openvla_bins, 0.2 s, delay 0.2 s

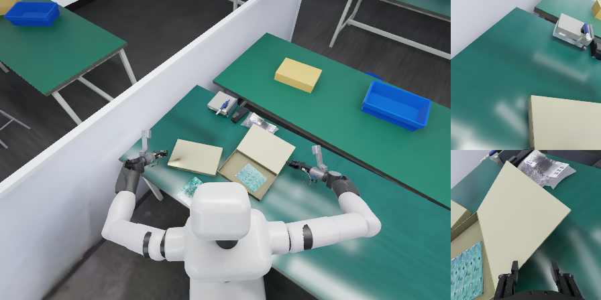R 374 71 1355, -61 -28 75, 79 -8 61, 46. L -347 6 1394, 35 -23 91, 94 4 -35, 0. Camera 1256, 0 -53 -85

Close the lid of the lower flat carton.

128 128 127 128 128 128 161 129 128 128 128 128 128 0
